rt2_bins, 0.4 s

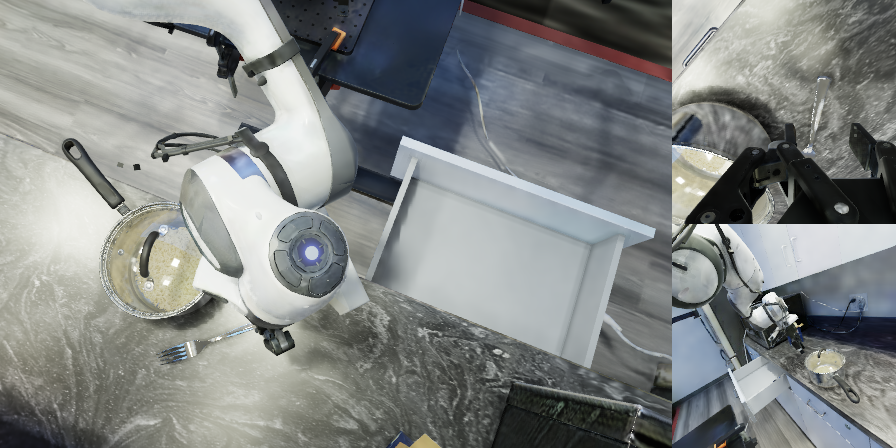R 642 169 97, 15 -23 -96, 71 71 -6, 50. Camera 653 296 823, -23 -8 -97, -34 94 0

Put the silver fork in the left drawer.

0 137 123 126 130 130 119 112
